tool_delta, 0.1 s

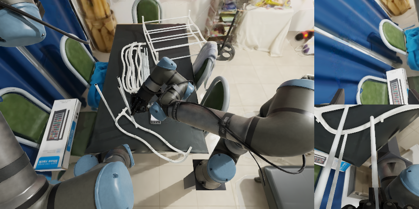R -129 707 378, -55 74 -38, 58 2 -81, 9. L -405 230 465, -53 65 54, 78 62 1, 88. Camera 972, 0 86 52, 100 0 0

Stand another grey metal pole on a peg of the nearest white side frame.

R493528522499495502492 L500500500500500500500
